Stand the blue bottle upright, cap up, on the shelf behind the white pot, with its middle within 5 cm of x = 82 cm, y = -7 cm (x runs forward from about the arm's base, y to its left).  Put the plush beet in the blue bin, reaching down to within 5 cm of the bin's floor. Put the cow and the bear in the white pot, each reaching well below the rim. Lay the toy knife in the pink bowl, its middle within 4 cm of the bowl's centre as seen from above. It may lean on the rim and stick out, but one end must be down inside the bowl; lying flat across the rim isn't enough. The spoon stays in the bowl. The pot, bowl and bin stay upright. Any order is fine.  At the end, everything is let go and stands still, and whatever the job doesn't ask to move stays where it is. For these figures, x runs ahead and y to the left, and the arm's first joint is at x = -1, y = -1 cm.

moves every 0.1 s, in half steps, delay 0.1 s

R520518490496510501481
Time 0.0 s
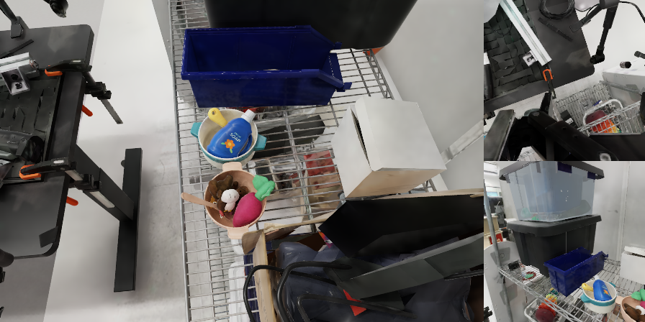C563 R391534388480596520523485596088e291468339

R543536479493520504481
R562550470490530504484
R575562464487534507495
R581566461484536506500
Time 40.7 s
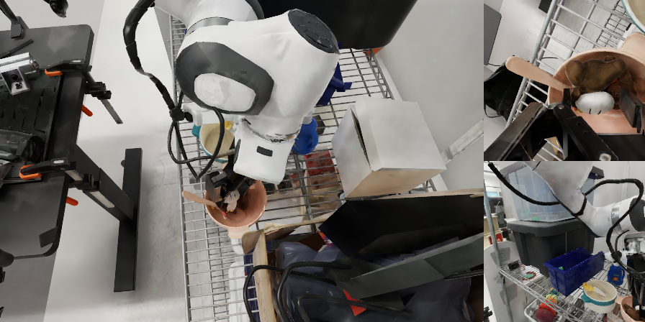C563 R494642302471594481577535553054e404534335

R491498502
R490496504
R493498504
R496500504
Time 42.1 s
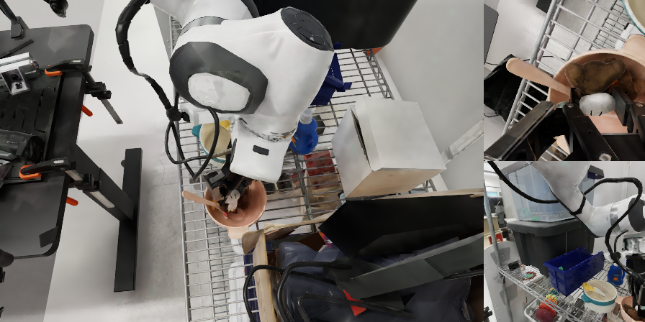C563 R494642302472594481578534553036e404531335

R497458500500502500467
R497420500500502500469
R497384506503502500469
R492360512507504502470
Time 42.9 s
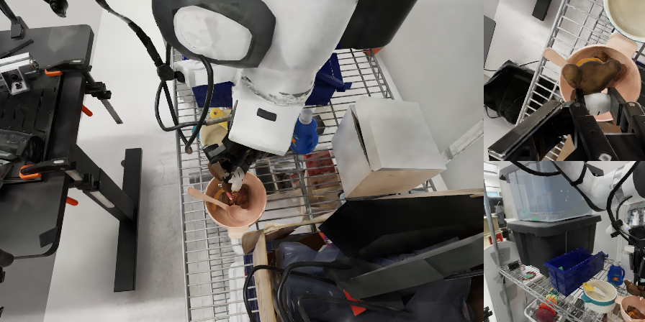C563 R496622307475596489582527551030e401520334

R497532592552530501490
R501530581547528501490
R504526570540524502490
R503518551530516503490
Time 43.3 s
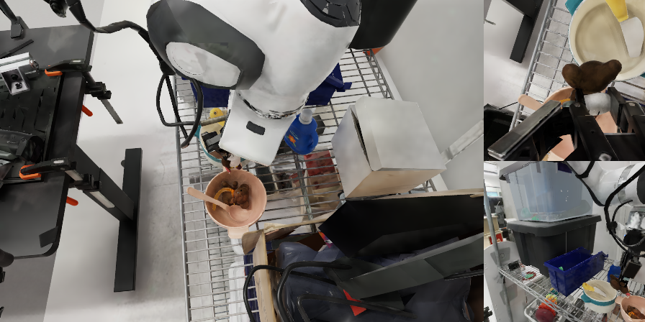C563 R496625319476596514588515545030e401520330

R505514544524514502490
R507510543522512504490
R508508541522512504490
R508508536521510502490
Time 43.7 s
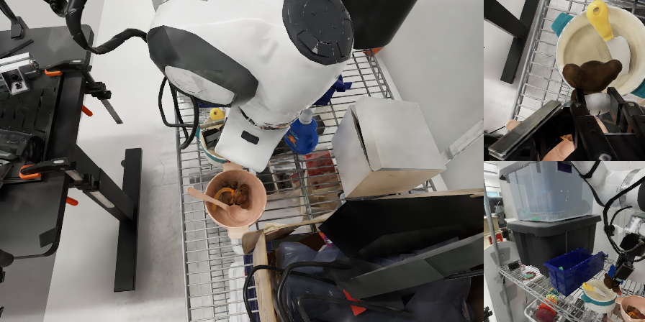C563 R496627324477594525591511541029e401522328

R510508532520510504490
R510508529518510502490
R512506527518510502490
R512506527518510502490
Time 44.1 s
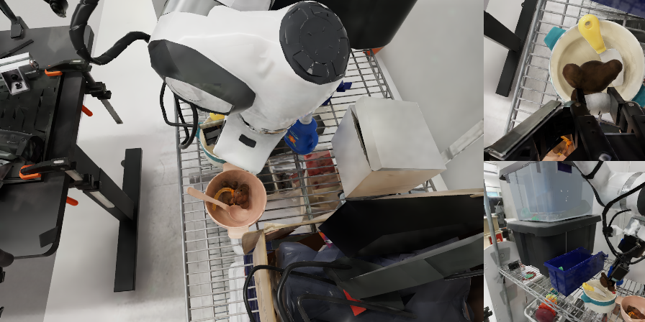C563 R496628328477592531592509538029e401523327

R512504522515508502490
R512502516513506502490
R509502513510504502490
R508500512508504503490
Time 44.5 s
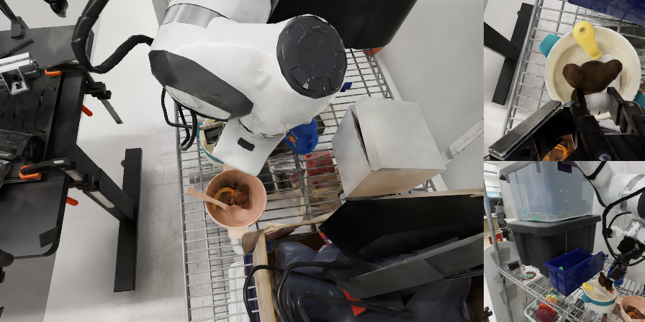C563 R496629329478591535593508537029e401524327

R508500512508504503490
R509500510508504503490
R511500506506502500490
R513498502
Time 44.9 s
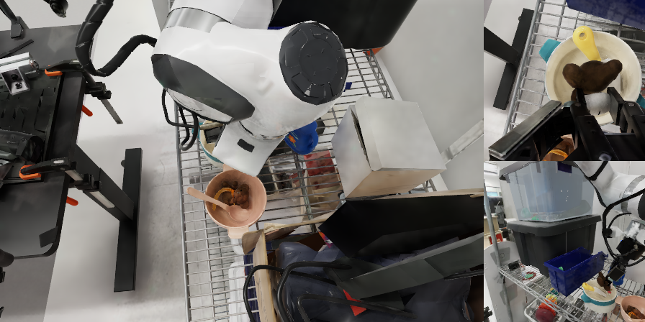C563 R496629331477590537593509536029e401525326

R511494500
R508492500
R506492500
R500494500
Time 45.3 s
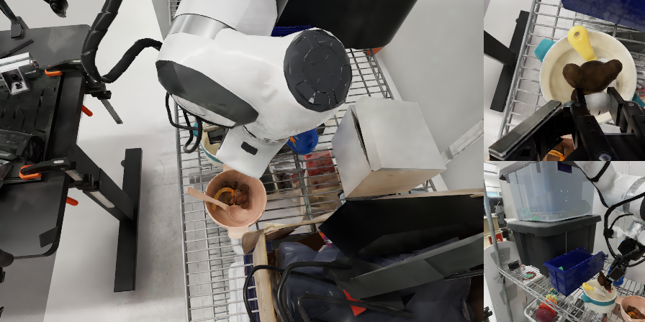C563 R497629331478590539593508536029e402527326

R497498500
hold
hold
hold
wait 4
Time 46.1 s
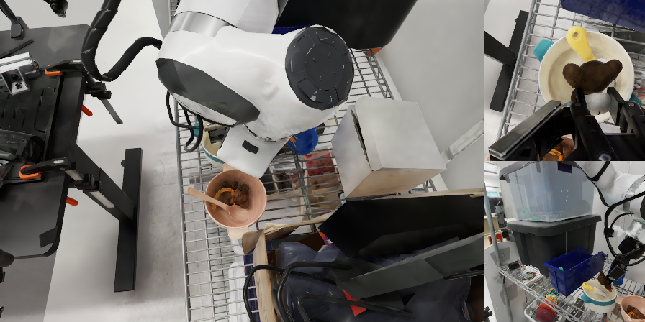C563 R497629331478590539593508536028e402527326

hold
hold
hold
hold
hold
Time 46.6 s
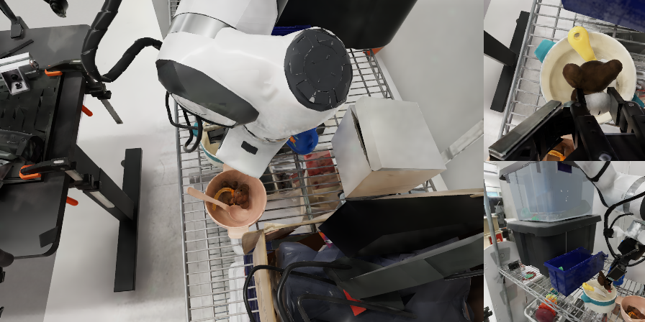C563 R497629331477589539593508536028e402527326

hold
hold
R501502499
R504504499
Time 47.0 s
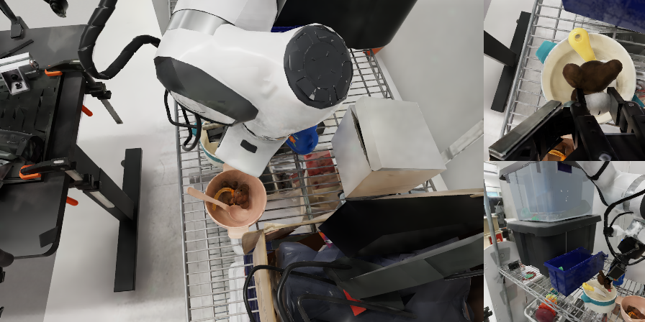C563 R497628331477589539593508536028e402526326

R504504499
R504504499
R497524500
R493540501
R489550500
R490542501
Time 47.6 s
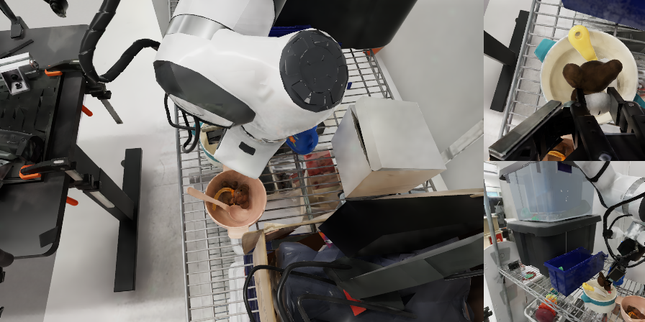C563 R496632331478590538593508535028e402526326

R493538501
R497534500
R499532501
R499530501
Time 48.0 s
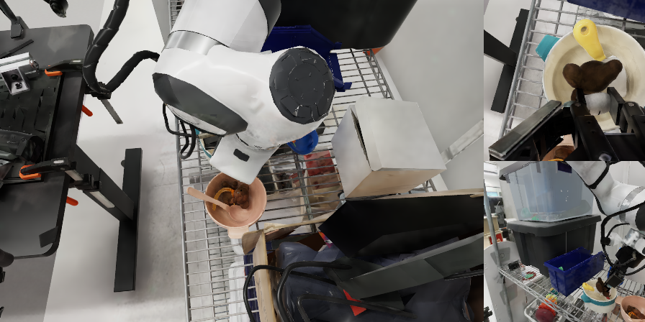C563 R494635331478590538593509535028e402527326

R499530501
R500530503
R501528501
R501526501
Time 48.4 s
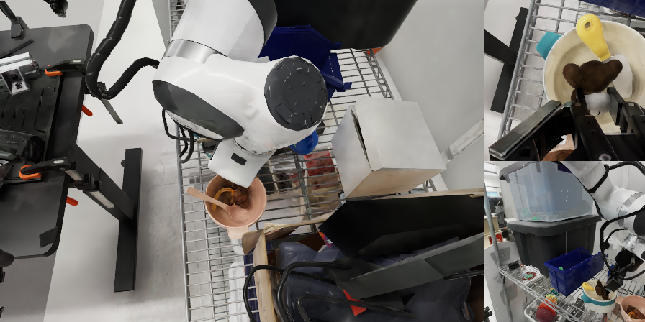C563 R494639331478590538593509535028e402528326

R504520502
R504514502
R504510502
R506510503
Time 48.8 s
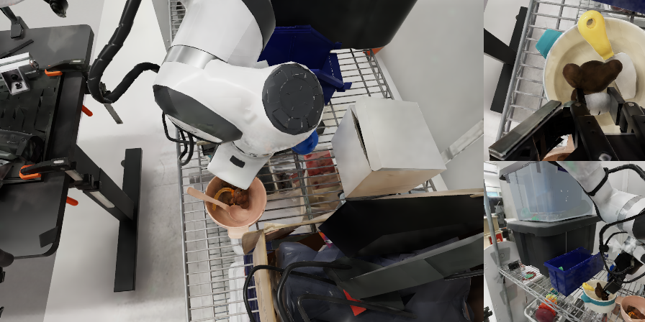C563 R493640331477590538593509535028e402528326

R506510503
R506508503
R506506503
R507504502
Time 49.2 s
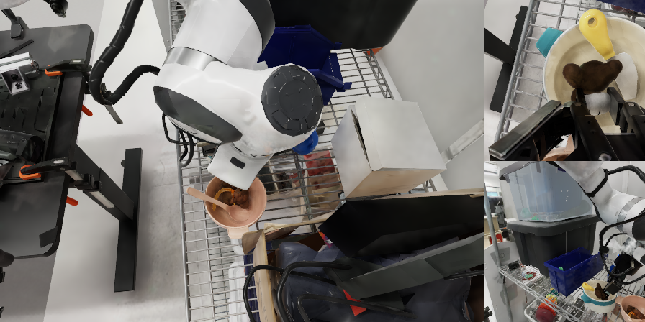C563 R493641331477590538593508536028e402529326

R507500502
R507500499
R504498499
hold
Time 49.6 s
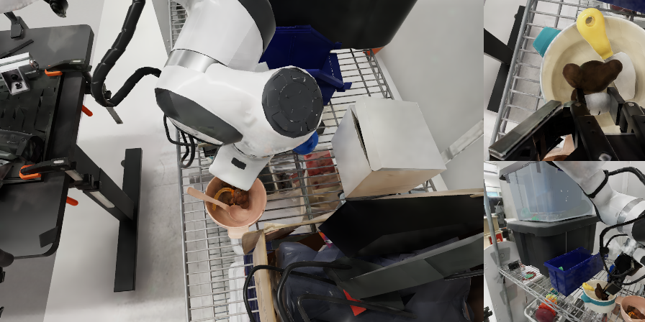C563 R494642331478590538593507536028e402530326

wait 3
R497498500
R497498500
R496498501
R496498501
R496498501
R496498501501500501522
